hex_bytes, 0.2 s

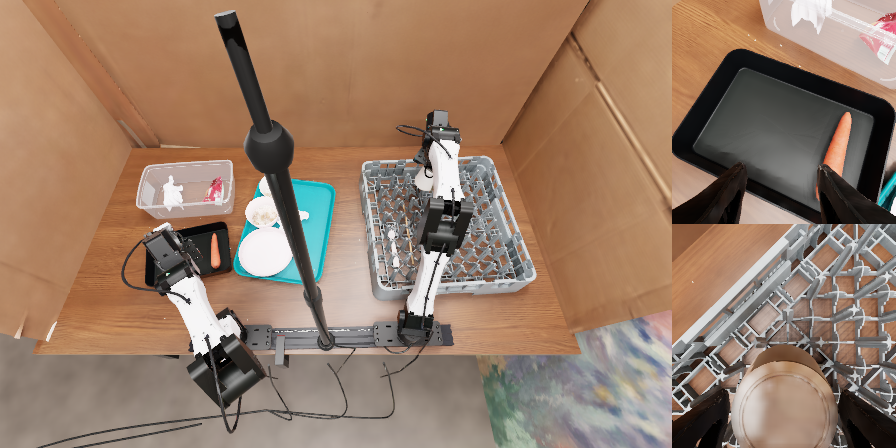R 333 818 665, 29 89 36, 75 2 -66, 59. L -438 843 364, -43 71 56, 80 0 60, 42. Camera 1018, 1 88 48, 100 -1 0

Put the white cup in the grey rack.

7FC8088027FB808800CE08008008008008008008D4
